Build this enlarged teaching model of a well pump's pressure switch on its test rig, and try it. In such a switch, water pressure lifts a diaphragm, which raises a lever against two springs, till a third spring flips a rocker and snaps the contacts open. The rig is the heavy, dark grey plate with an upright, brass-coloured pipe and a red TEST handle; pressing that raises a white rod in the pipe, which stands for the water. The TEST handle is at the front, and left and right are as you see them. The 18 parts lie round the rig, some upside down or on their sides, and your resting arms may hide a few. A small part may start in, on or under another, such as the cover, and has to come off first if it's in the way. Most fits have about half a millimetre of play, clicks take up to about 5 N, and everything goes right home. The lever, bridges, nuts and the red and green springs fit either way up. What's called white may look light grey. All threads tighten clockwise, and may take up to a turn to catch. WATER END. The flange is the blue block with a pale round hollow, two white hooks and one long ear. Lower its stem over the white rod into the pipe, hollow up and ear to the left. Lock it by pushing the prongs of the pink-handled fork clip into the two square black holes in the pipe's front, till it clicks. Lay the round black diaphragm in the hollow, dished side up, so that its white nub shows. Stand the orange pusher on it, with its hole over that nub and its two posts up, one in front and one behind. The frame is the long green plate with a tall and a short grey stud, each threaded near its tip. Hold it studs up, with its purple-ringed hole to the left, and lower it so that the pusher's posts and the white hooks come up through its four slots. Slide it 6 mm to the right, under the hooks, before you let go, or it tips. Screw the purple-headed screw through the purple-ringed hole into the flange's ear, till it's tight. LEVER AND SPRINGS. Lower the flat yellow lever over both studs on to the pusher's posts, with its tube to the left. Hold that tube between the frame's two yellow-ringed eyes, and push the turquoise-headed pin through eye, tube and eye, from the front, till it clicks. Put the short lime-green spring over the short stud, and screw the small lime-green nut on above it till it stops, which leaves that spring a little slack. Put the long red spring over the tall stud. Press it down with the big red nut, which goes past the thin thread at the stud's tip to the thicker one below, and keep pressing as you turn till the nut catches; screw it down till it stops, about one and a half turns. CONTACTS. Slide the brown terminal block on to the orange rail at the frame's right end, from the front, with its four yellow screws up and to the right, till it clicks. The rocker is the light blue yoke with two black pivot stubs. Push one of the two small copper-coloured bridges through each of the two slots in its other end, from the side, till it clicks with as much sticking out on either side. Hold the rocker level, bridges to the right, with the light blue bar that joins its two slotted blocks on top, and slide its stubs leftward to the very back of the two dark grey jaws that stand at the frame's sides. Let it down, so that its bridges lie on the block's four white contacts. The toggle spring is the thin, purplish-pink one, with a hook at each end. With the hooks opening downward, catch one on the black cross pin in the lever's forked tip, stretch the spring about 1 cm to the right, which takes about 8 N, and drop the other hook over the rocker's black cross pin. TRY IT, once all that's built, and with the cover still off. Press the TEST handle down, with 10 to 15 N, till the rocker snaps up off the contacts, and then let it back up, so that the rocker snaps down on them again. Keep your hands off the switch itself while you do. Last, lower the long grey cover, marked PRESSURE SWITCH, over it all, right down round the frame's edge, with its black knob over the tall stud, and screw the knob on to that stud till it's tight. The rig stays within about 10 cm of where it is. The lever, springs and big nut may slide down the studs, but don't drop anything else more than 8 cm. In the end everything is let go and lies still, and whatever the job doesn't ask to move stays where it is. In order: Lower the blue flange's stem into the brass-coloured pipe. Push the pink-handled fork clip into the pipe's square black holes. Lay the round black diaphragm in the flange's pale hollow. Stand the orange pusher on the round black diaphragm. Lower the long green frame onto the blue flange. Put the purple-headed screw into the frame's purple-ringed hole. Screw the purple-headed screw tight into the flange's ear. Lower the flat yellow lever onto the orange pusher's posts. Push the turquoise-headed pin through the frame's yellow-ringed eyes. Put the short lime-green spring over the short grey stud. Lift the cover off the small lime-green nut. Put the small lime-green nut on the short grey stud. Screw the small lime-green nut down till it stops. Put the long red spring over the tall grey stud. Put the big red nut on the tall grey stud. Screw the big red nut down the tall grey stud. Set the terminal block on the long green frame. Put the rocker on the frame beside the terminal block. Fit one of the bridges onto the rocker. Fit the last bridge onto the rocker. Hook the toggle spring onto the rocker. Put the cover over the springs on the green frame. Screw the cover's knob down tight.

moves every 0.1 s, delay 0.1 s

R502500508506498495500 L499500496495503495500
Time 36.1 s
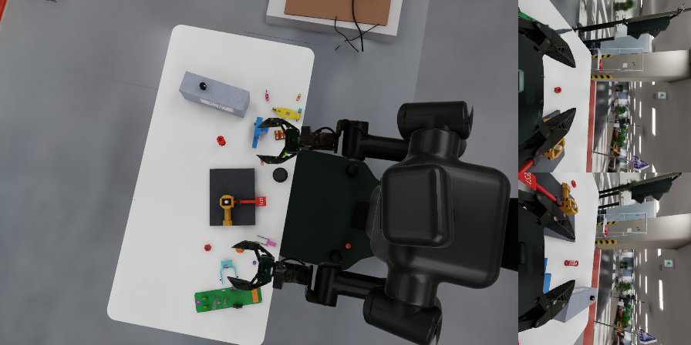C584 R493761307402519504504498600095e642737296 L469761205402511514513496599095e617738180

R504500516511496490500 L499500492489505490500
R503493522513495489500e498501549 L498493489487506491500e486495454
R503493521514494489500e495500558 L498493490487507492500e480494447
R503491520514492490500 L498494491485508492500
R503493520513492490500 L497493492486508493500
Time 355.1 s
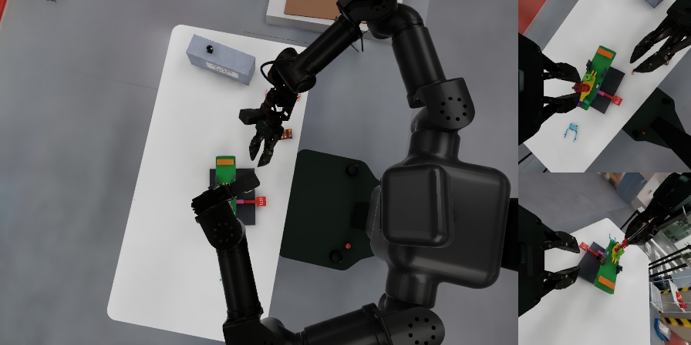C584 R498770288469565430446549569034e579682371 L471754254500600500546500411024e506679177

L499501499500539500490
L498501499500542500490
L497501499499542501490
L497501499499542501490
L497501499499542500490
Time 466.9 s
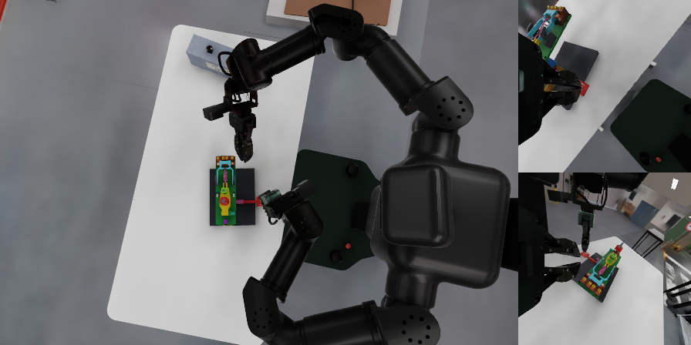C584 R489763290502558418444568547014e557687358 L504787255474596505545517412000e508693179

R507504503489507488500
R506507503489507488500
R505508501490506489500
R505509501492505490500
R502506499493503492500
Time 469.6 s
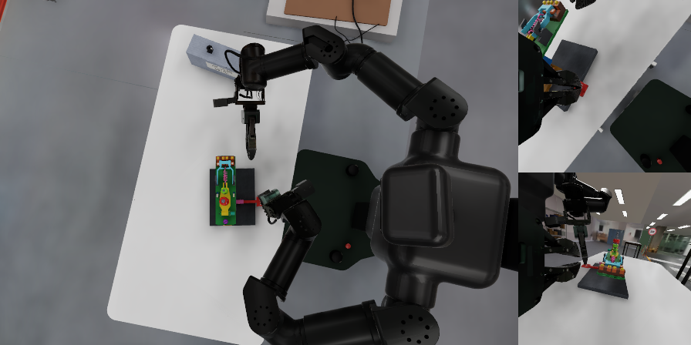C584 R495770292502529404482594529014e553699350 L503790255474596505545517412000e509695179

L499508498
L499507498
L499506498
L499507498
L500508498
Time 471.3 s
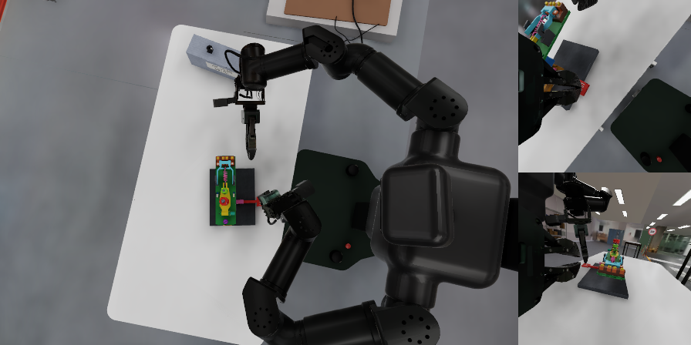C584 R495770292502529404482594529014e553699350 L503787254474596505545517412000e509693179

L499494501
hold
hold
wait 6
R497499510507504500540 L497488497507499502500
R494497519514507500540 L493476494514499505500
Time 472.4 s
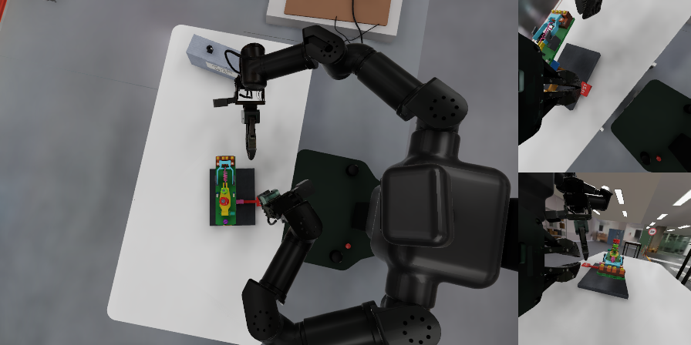C584 R494771293501532405483593531019e554698351 L502783254473596507545519413000e509691176

R492491529514508501540 L490475490516498507500
R491491531514508501540 L490479488516497507500
R495496520509505501540 L496490490509498503500
R494495519507504501530 L497495489507498502500
R493499528510506501517 L492492489511498504500
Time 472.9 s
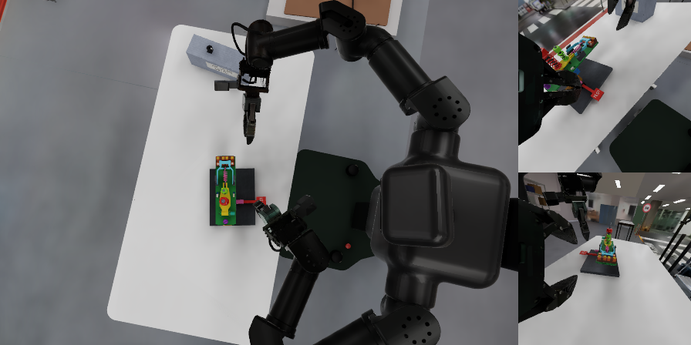C584 R491769306489553416487583554083e562691361 L497773250462588528545544422000e515690157

R491496530509506501506 L493494487510497503500
R493497527509505501500 L493496487509497502500
R491498531510506501500 L490495487510497503500
R492498534510507501500 L489495485510496503500
R491498533510506501500 L490497486510496503500
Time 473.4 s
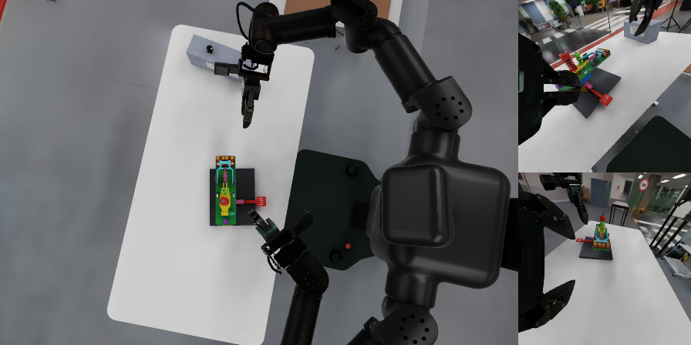C584 R486769322479567429493571570095e565686364 L492769244455578542545561435000e527690141

R491498534509506501500 L489498486510496503500
R490499536510506501500 L488499484510496503500
R495500523506504500500 L491500488506497502500
R494499521506504501500 L491502488506497501500
R493501530509506501500 L488500488509497502500
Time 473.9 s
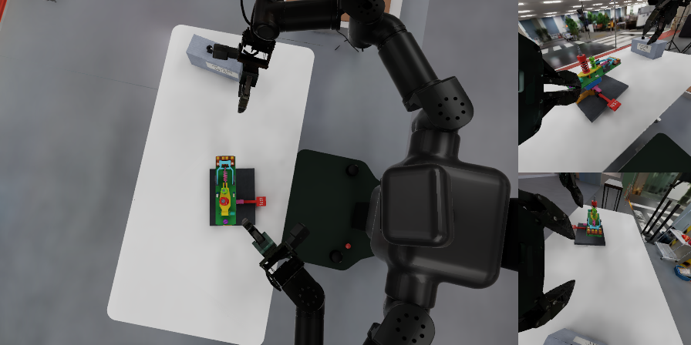C584 R482768336472576441498561579095e567683366 L487767238448569551544572447000e537689131

R490499536509507501500 L485502481509496503500
R493499521505504501500 L491502488505497502500
R494501522506503501500 L491504488505497502500
R493502530509505501500 L489501488510497503500
R491502537510507501500 L486505481510495503500
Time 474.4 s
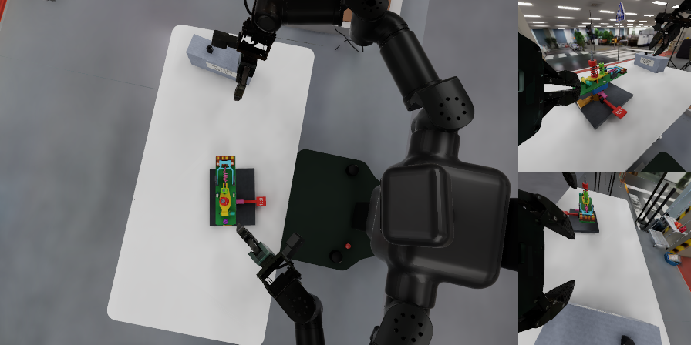C584 R478769351466583457505548588095e568682367 L482766233443556560542583463000e545687126

R494500521505504501500 L491505487505497502500
R494501522506504501500 L493506489505498501500
R492502531510506501500 L490504488509497503500
R491502534511507501500 L488507484509496504500
R491502533510507502500 L491509486510496504500
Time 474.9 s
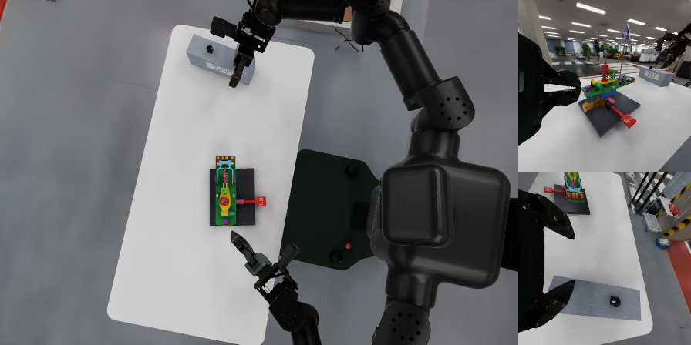C584 R474770366461588474514533593095e568681367 L476766227436542564539590479000e548687124

R491503535511508502500 L493511487510496505500
R494504529509507501500 L496512490508496504500
R495505523508506501500 L500510494503498501500
R495505521508506502500 L502506498
R496505516507504501500 L501503499
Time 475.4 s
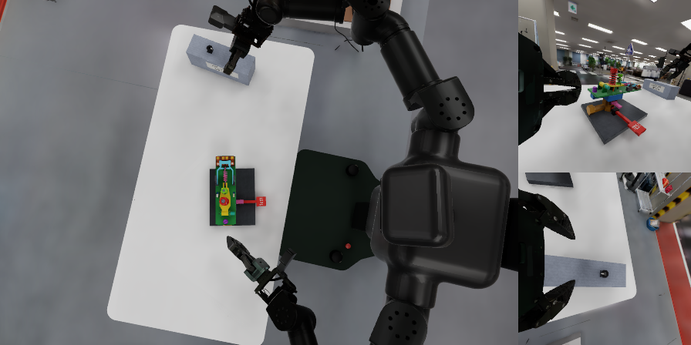C584 R470771381456590494524518595095e569681367 L473768223430529565533594493000e547690125

R498504513506503501500e500498500 L501503499
R498503507503502501500 L501503499
R501505506504502499500 L501502500
R500504509505503500500
R499505505504503501500
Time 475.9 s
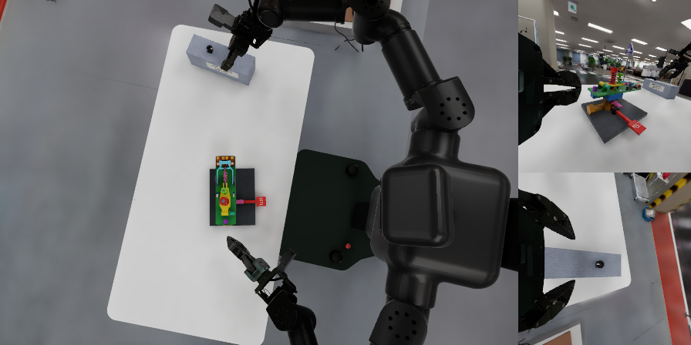C584 R468772388454588507531508595095e569681368 L473769223430529565533594493000e547690125

R500505505504503501500
R499504505504503500500
R499504505504502500500
R498503503503501501500
R500503501
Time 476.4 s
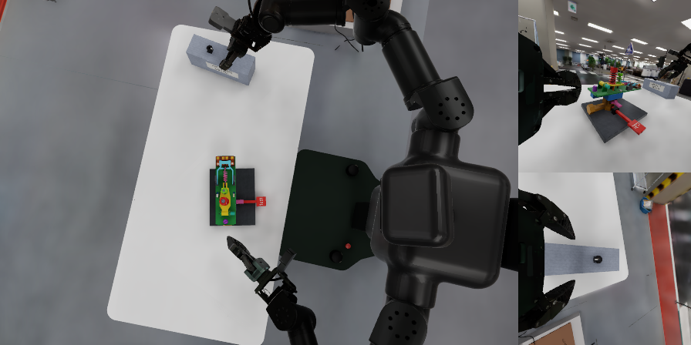C584 R467773391453587516535502594095e570683368 L473769223430529565533594493000e547690125

R501502501
hold
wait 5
R496507501
R493512502
R495513501
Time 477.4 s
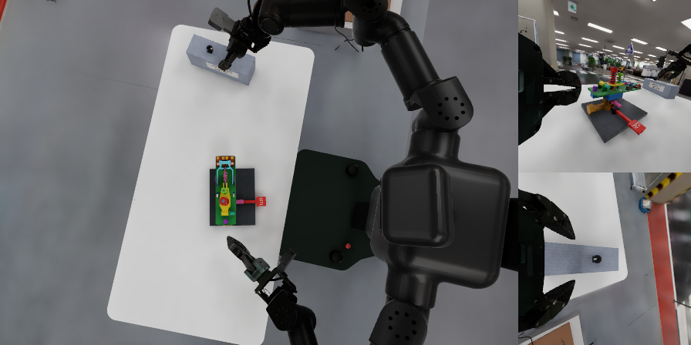C584 R466775392452586517535501594095e569684367 L473769223430529565533594493000e547690125

R496511502
R496510502
R497509501
R499508502501501500500
R498508502
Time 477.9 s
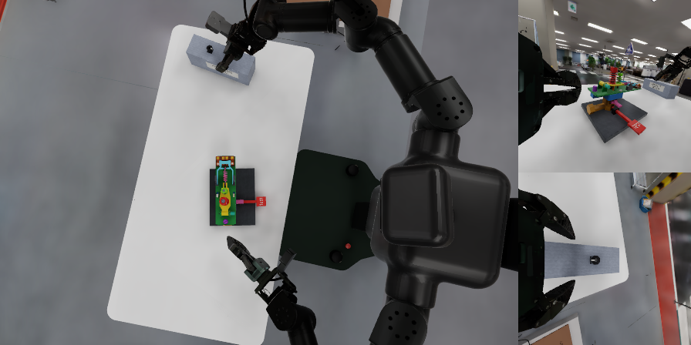C584 R463780393452586517536501593095e565686364 L473769223430529565533594493000e547690125

R498508500
R497507500
R499505501
R501503501
hold
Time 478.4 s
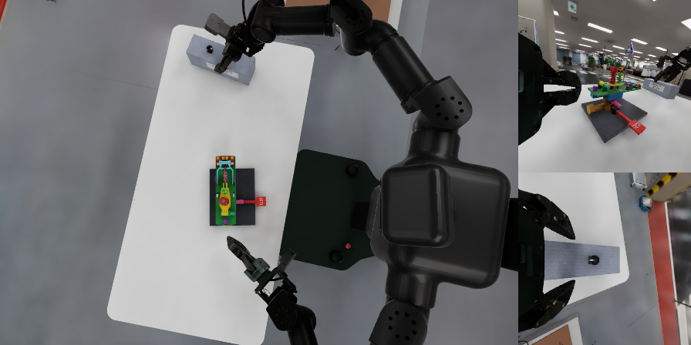C584 R462782393452586518536501593095e563688363 L473769223430529565533594493000e547690125

hold
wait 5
R500500499500500500460
R500500499500500500460
R500500499500500500460
R500500500500500500460
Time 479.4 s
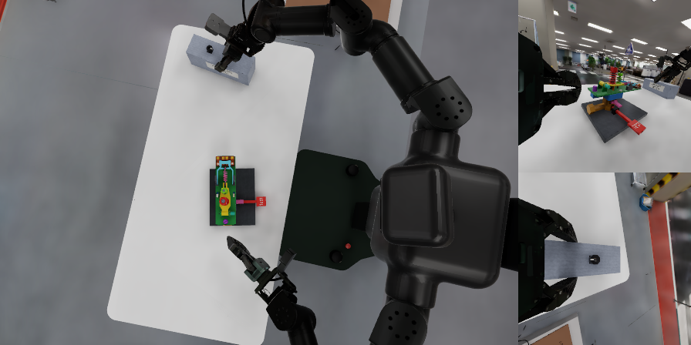C584 R462782393453586518536501593078e563687363 L473769223430529565533594493000e547690125

R500500500500500500460
R500500500500500500460
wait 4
R500480498500498500490
R500461496500497501490
R496446492500495504490
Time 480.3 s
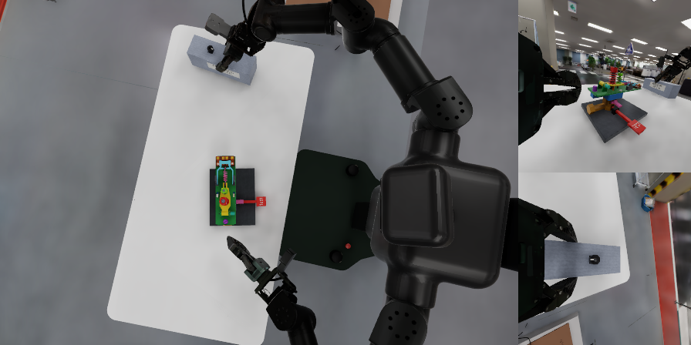C584 R463778392453587517535500594078e565685364 L473769223430529565533594493000e547690125

R497444485500492504490
R497443480501490504490
R496444479502489504490
R497447474503488503490
R498449470503488503490
